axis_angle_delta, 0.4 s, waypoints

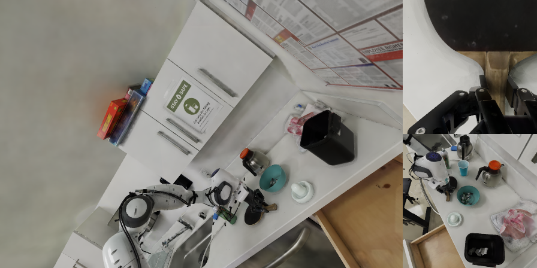R 574 45 20, 0 0 -100, 100 -1 0, 26. Camera 108 -664 597, 66 75 -7, 40 -43 -81

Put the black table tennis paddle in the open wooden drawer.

position: -0.3 0.0 8.0; rotation: -0.42 0.91 -0.06 0.3; gripper: 0.0
